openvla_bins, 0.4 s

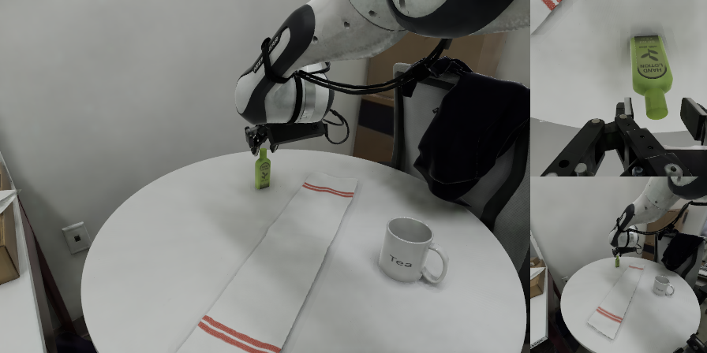R -3 -71 894, -21 57 79, -90 21 -39, 48. Camera 477, 0 -88 -47

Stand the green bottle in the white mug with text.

128 129 129 127 128 128 122
